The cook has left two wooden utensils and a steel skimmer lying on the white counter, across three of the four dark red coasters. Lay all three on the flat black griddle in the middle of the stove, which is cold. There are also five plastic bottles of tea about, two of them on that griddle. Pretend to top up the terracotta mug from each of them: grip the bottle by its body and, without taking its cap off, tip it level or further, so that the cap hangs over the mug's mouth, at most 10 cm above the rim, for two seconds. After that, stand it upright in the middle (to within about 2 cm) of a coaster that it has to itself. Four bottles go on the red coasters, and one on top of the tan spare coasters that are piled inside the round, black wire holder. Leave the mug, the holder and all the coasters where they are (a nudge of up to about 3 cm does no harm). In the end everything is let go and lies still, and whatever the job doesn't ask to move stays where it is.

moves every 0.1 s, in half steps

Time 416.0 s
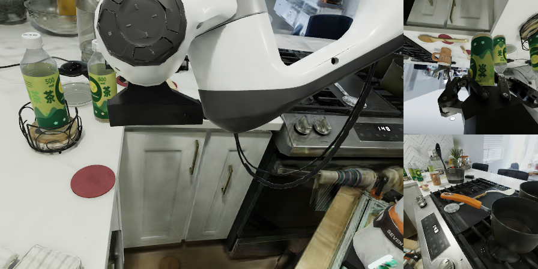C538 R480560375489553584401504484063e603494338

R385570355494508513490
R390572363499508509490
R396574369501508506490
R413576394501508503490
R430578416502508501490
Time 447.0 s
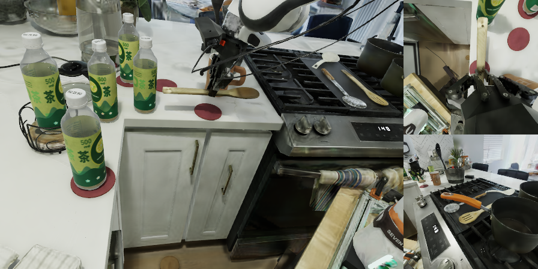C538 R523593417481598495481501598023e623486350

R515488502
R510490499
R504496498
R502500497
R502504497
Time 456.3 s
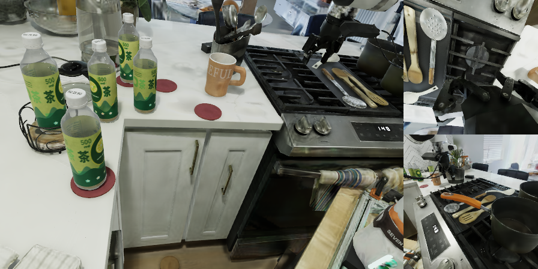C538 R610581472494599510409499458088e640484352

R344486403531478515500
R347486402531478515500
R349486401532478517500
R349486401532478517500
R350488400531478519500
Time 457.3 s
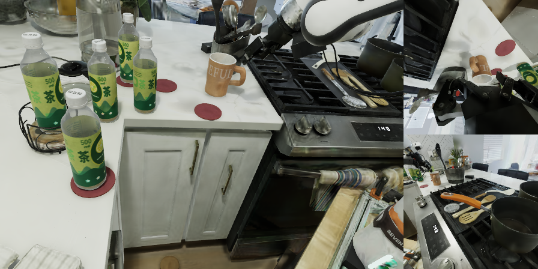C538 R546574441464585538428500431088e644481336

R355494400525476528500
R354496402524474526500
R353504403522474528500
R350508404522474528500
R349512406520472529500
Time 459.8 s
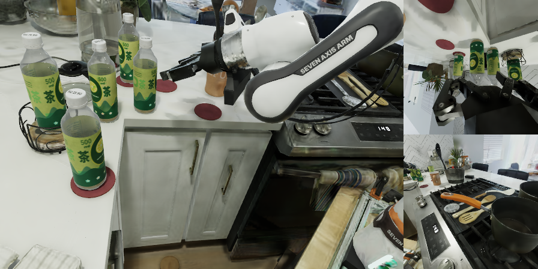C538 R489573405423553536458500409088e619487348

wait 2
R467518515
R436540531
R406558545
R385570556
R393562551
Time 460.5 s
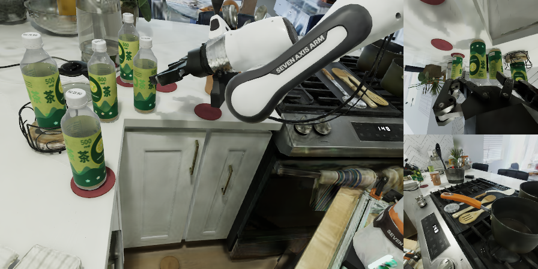C538 R481580409424554535459501409088e611491353

R409552544
R431534535
R445520527
R461508521
R472502515
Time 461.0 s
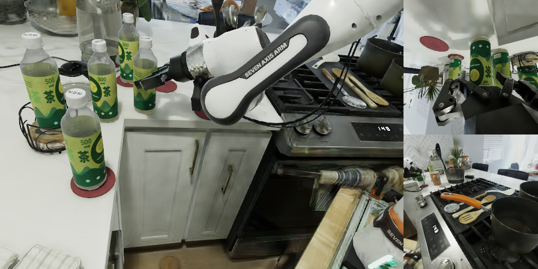C538 R472586413423554535459501409088e602498359

R481500512
R485500509
R487500509498504503460
R487502509499504502460
R489502507499502502460
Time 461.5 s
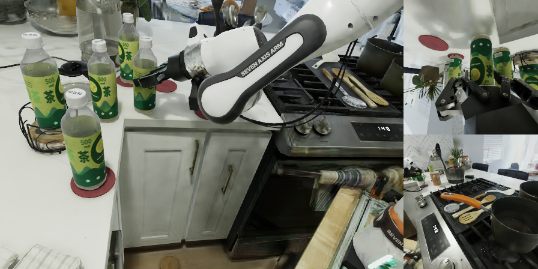C538 R471586414423553536458501409070e601499359

R490502505499502502460
R495502504499500502460
R499502502498500499460
R500502500498500499460
R503502499498500499460
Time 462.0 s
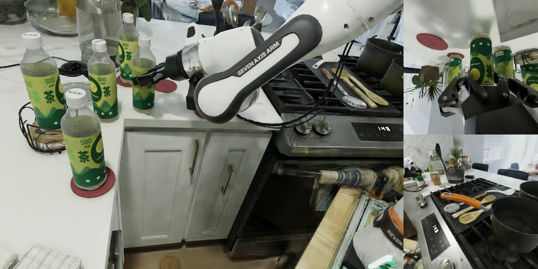C538 R469586415423553536458500409062e600499359

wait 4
R506472499
R509440496
R509410496
R509382496
R512386496
R513402494
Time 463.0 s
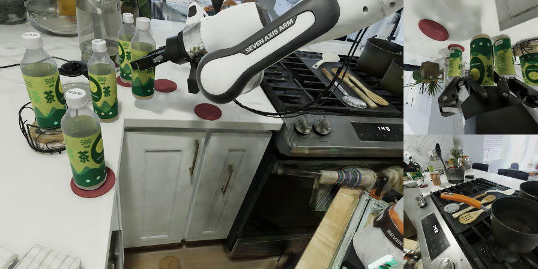C538 R469573415423553535458500409062e605495356

R513436491
R511466490
R510484492
R510490495
R510488495
R510488495
R510488495
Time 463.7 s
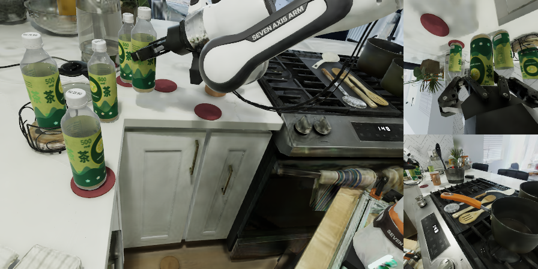C538 R469569415423553535458499409062e607493354

R509488494
R509488494
R509488494
R510492495
R509496496
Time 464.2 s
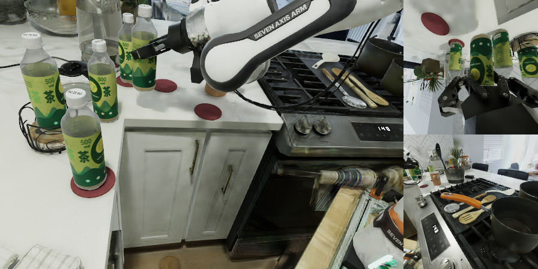C538 R470567414423553536458500409062e608492353

R506500499
hold
hold
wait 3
R517496511480514502490
R536490522463528503490
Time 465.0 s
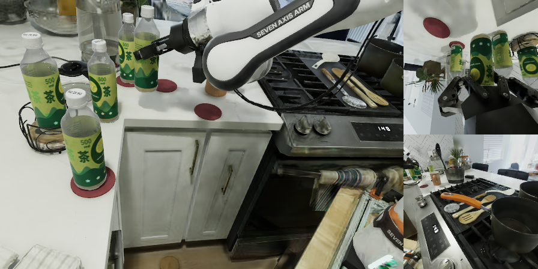C538 R472568415425555536454495411062e610491352

R554480531446540504490
R565470531436546505490
R573464531426548508490
R577466532417550512490
R575472530413548514490
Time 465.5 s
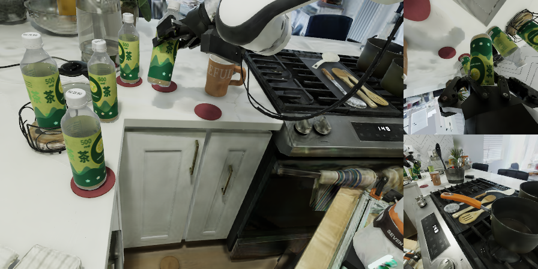C538 R485564422432568529432457441062e618487348

R571476530414544517490
R566478534415542523490
R559478537416540525490
R557478540415538530490
R556478542416536532490
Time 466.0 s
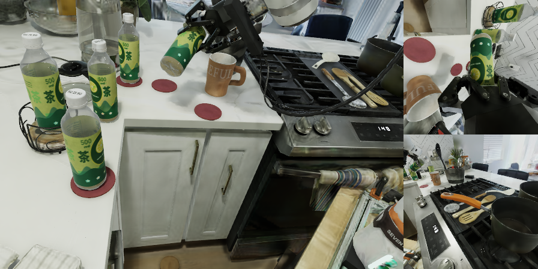C538 R499562427427568507432427495062e627484347

R556480547418536536490
R556482547421538540490
R553488543430536536490
R552494535439532533490
R542496526452526524490
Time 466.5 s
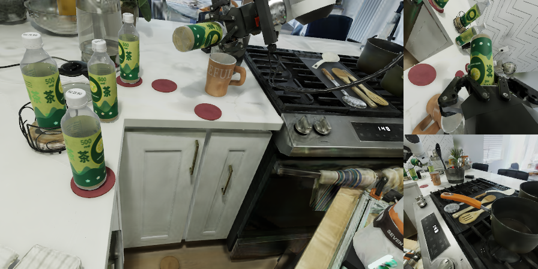C538 R509559434412548497456422544062e631484348

R533498518462520519490
R521500511476512511490
R513502506488506504490
R507502504496504500490
R506502506
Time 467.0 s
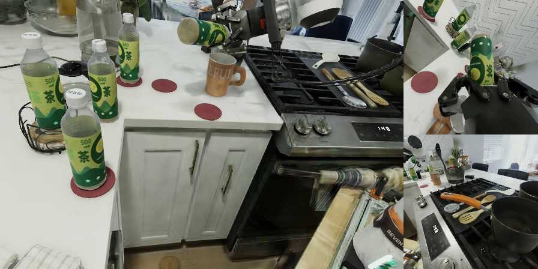C538 R511558435409541496464425555062e632484349

R506504506
R506506506
R506506506
R504504505
R502504504
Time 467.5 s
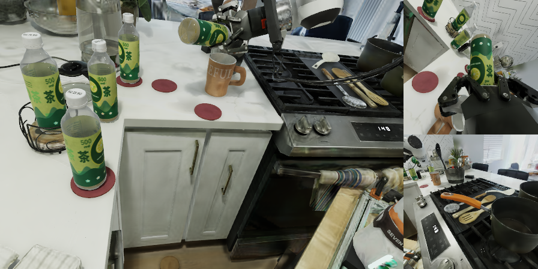C538 R512558436409541497464425556062e632484349

hold
hold
hold
hold
hold
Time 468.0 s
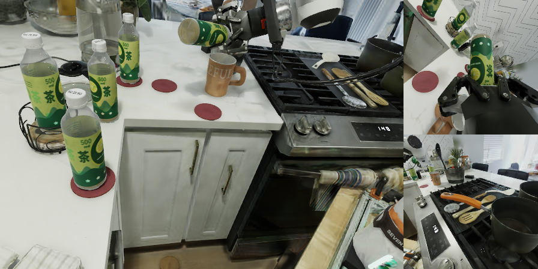C538 R512559436409542497464425556062e632484348

hold
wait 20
R492500497512498484490
R485500493526494466490
R476494490538492455490
R465486488542490451490
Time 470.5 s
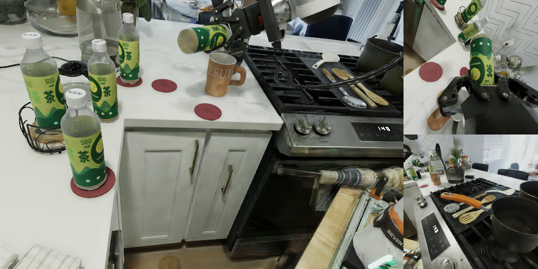C538 R512560435419558501448427545062e632483347

R460486492545488450490
R459494498547486451490
R460502508547486454490
R460508515550486458490
R456516525550486461490
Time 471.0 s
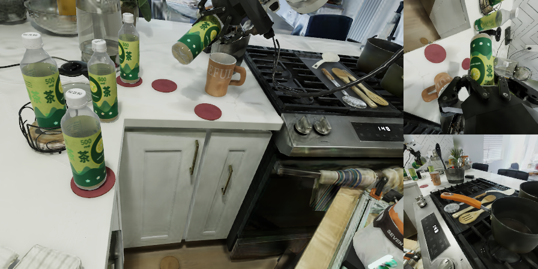C538 R508558433441579518423438516062e631483345

R453522530551486464490
R450528535549486467490
R446530537548486469490
R444534541549484471490
R442536544549484471490
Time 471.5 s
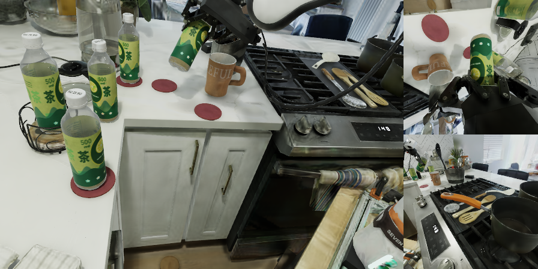C538 R502561438456580541411456490062e625485348

R440540547550482472490
R439542552551480471490
R437544555552478473490
R435544559554478475490
R436544557550478480490
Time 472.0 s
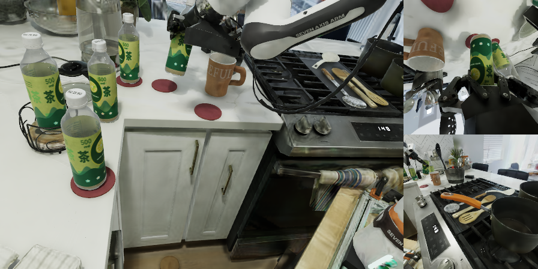C538 R494566444463569562408480467062e616489353

R437542555547478482490
R442542551540480485490
R447542547536482487490
R453544541530484490490
R457548535524486492490
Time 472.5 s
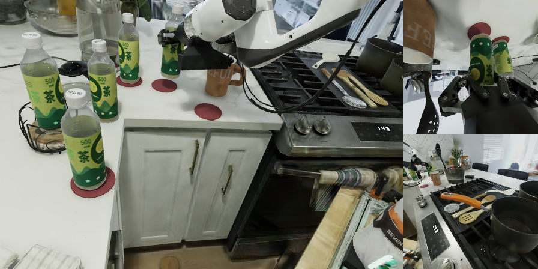C538 R487573450459556573411496454062e607494357

R466552528516490493490
R472556522510494495490
R478552517507496497490
R483546513504498498490
R485532512
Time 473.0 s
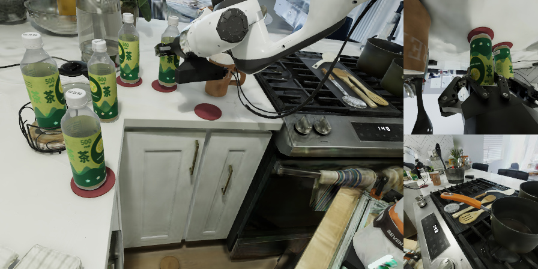C538 R485581452458553574413498452062e602498359

R486520510
R486512510
R488508511
R488508511
R488510511
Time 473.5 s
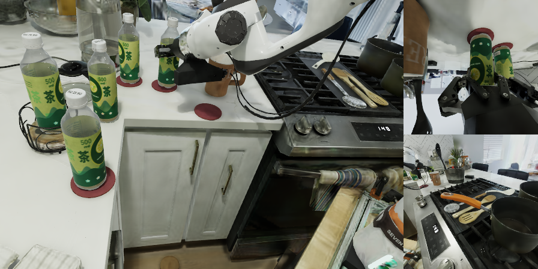C538 R485582452458553574412498452062e601498359

R489510510
R491510506
R495506504
hold
hold
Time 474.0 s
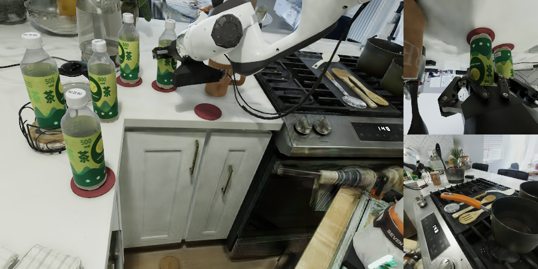C538 R483584453458552574413500451062e599500360

R503496499
R503496499
hold
hold
hold
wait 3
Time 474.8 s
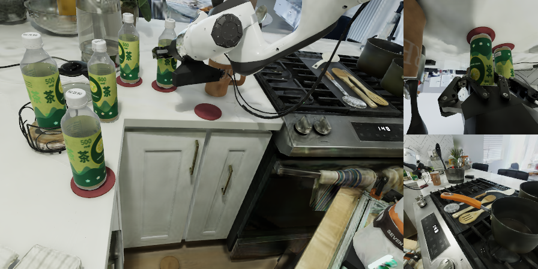C538 R483583453458552574413500451062e599500360

hold
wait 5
R504502498
R504504498
R504504498
R503510499
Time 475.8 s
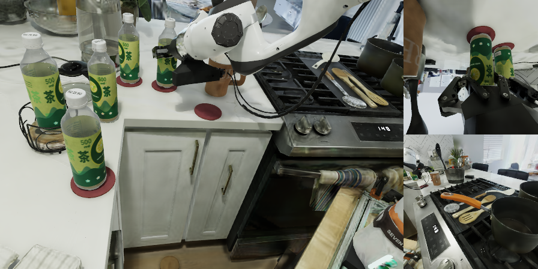C538 R483583453458552574413500451062e599500360

R503518502
R503516502
R501512503
R500508504499500502527
R497506505499500502527
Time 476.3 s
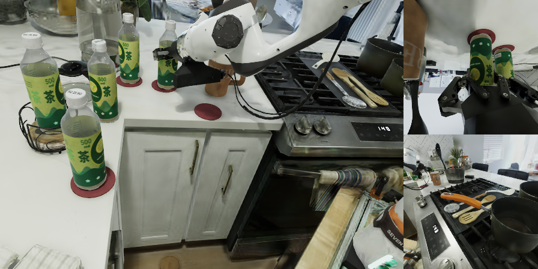C538 R484584453458553574413501451065e599500360

R497506505499500502527
R497506505499500502521
R496506502499500502511
R496506502
R496506502
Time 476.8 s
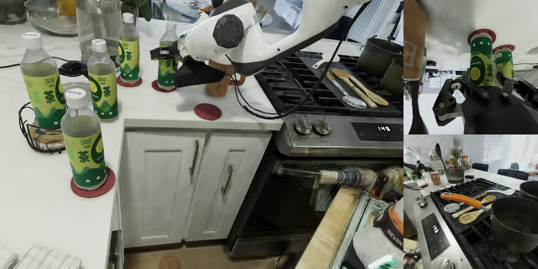C538 R484584453458553574413500451089e600500360

R494506501
R494506501
R494504501
R494502501
R494500501
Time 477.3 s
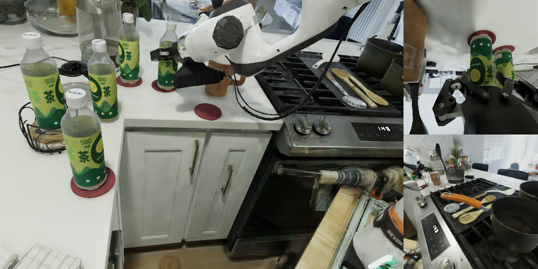C538 R484585453458553574413500451089e599500360

R496498502
R511478474
R529458445
R546440415
R563426391
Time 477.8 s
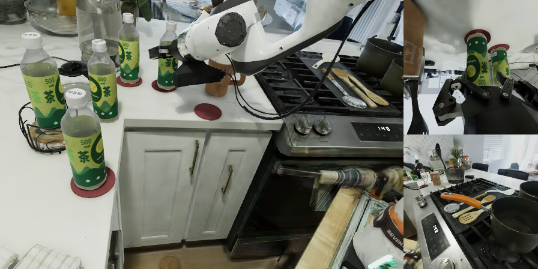C538 R484581448456553573414498449089e602498358

R552440372499488497500
R533460360500478496500
R502484341500460493500
R477500325497450493500
R455500319499446494500
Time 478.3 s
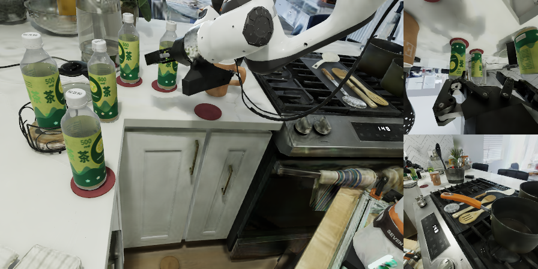C538 R480575421441554560428499431089e610491351

R444494319500444496500
R439488337503450499500
R435482358503456502500
R444480394503466502500
R450486422503474502500
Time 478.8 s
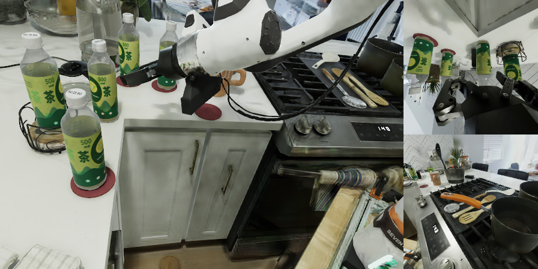C538 R469573393426554540452500412089e609491349

R468494457502486501500
R483498482
R492500495
R496498495
R498496496
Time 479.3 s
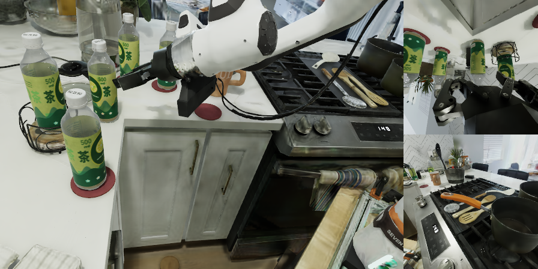C538 R466573390424553537456500410089e607492349

R498496496
R498496496
R498496496
R499498497
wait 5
R468520513
R436542531
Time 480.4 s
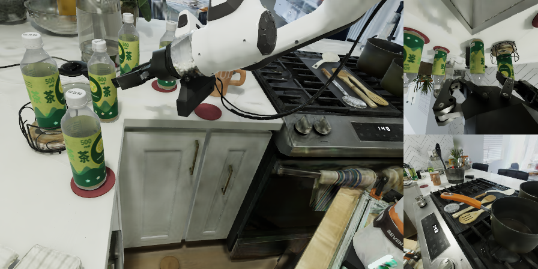C538 R464574390424553537456500410089e606493349

R411560544
R396574553
R408566549
R425552541
R445532532
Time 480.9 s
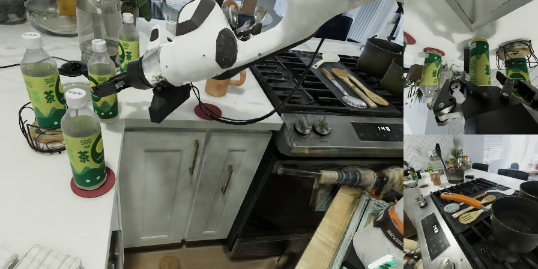C538 R450585396424553538455500411089e592503354

R459518524
R476506520
R486500515
R494498513
R498498511
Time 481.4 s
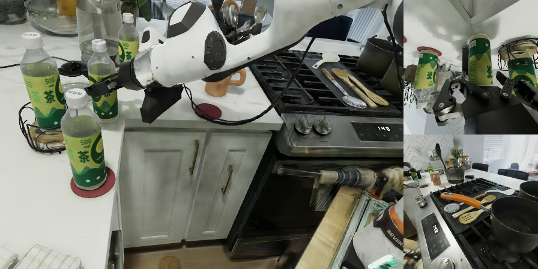C538 R446586397424553537456499410089e589507355

R500500512501500498460
R503502511501500498460
R501504510501500498460
R501502506501500498460
R499502502500500500460
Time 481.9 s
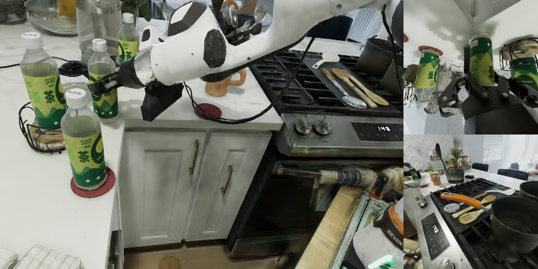C538 R446586399424553538456500410063e589507356

R500502500500500500460
R500502500500500500460
R500502500500500500460
hold
hold
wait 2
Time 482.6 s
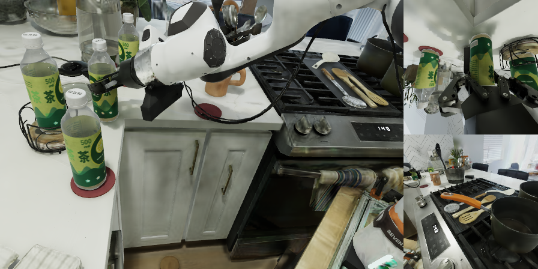C538 R446586399424553537456500410063e589507356

R504470498
R505440496
R507410497
R512388496
R520394494
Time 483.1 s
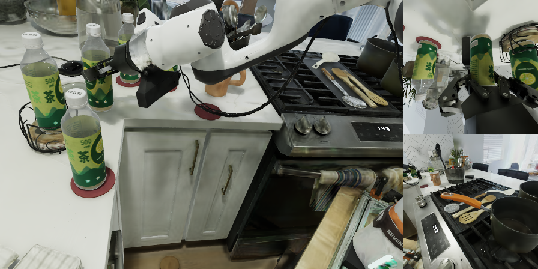C538 R443576400423553537456499410063e590506356

R529410492
R532446490
R533474492
R532490494500504496490
R528492496500504496490
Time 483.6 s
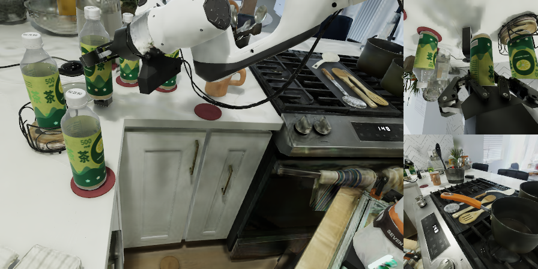C538 R444569399423552536457500409063e594503355

R526490495
R524486496
R524484496
R523486498
R518490497
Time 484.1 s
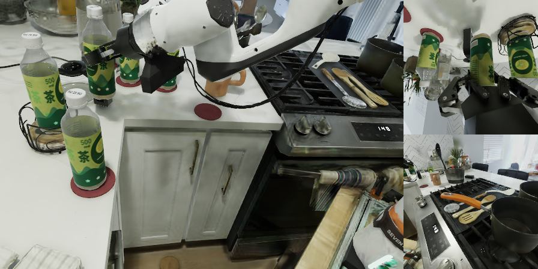C538 R446568399423553537457500410063e595501354

R513496499
R506500499
hold
R496504500
R493502500
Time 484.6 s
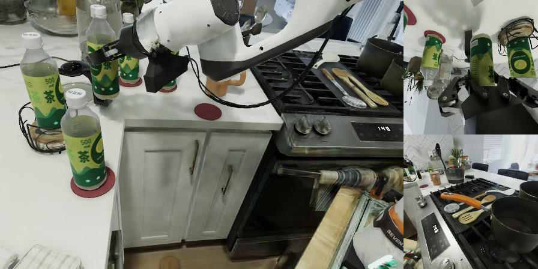C538 R448567398424553538456500410063e597500354

R493500500
R493500500
R493500500
R493500500
R493500500
R493500500
R493500503
R493500503
R493500503
R493500503
R496502502
R496502502
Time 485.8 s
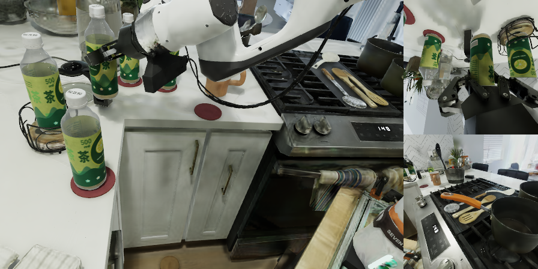C538 R447567398424553538456500410063e596500354

hold
hold
hold
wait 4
R540480508508504495490
R580462519516506489490
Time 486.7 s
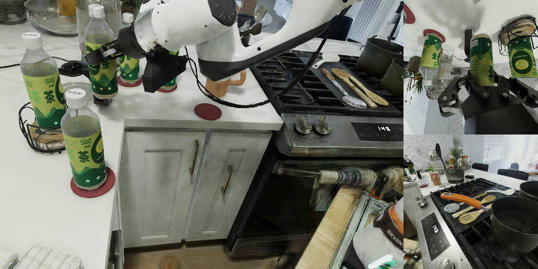C538 R447567400425553539455502411063e598499353

R624440532527510479490
R663424538534512472490
R689410545546514465490
R705408553554514458490
R696414564563512452490
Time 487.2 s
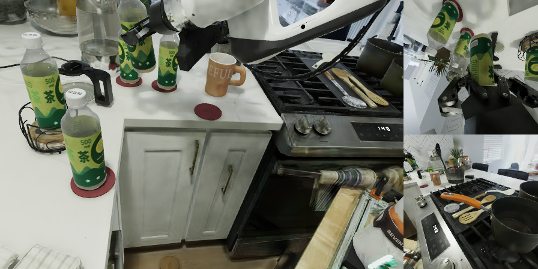C538 R469552411437551559451533419063e614489348

R680422570572512446490
R663440578575512441490
R651454583574512438490
R651480583566516435490
R656498586561518437490
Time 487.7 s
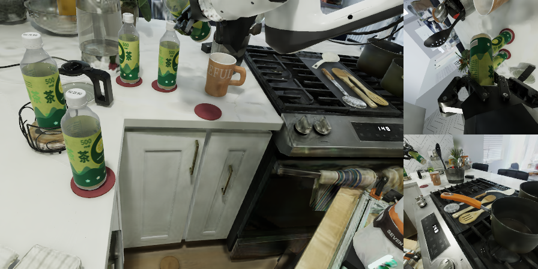C538 R496541429462537585465579449063e628484343

R663518590553520438490
R665528591547522440490
R664536593543522442490
R658540594540522443490
R654540594539522442490
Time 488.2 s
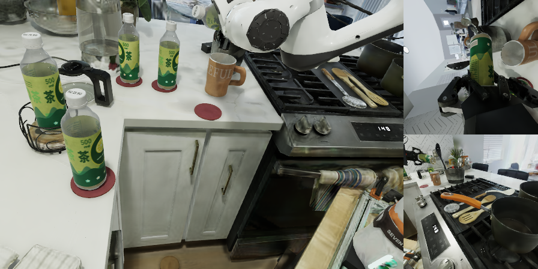C538 R525549450488521597492597478063e630483343

R648542595536522442490
R631540589532520445490
R615538581529518450490
R587528561523514460490
R564520545520510468490
